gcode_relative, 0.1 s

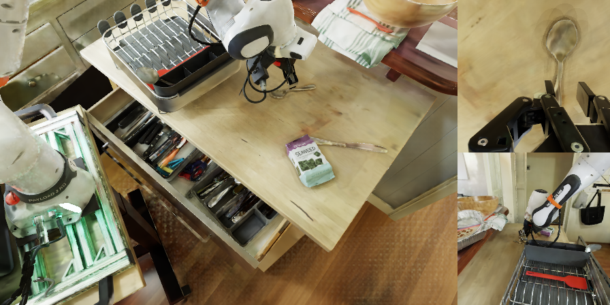R 714 17 62, 32 -7 -94, 27 96 2, 29. Camera 242 -433 778, 22 40 -89, 88 -48 1

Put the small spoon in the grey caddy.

G91 G1 X0.0 Y-0.2 Z0.6 A0.2 B-0.1 C-0.1 S28.0
